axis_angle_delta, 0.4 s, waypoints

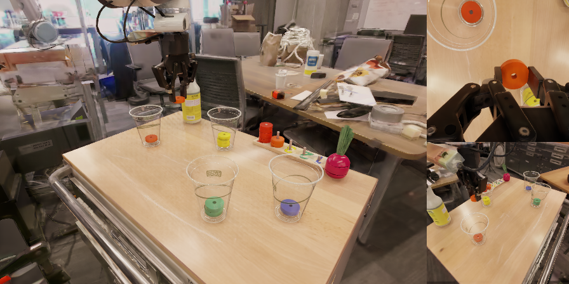R 627 192 148, -3 1 -100, 100 -3 -3, 36. Camera 216 -332 355, 64 61 -47, 68 -73 -2

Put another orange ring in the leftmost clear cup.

position: -5.6 5.6 -0.2; rotation: -0.27 -0.96 0.06 1.8; gripper: 2.6
